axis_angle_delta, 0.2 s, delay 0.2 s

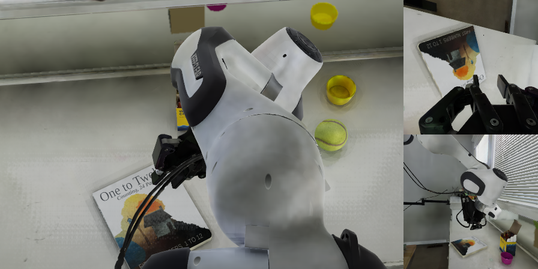R 495 41 149, -13 61 -78, 0 79 61, 36. Camera 8 50 1149, 49 -7 -87, -14 -99 0

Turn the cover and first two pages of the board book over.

position: 2.6 -2.9 -4.8; rotation: 0.94 0.09 0.33 8.2; gripper: 3.6
